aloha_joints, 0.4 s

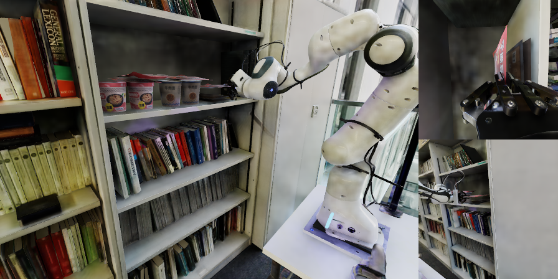R joints -20 -24 19 -134 -135 156 57, 610 -16 524, 94 -34 -3, -3 0 -100, 15. Camera -110 861 601, 66 -69 -31, -72 -69 1
[-0.343, -0.413, 0.335, -2.337, -2.349, 2.721, 0.991, 0.17]

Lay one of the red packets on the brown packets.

[-0.305, -0.368, 0.340, -2.383, -2.442, 2.611, 1.096, 0.17]
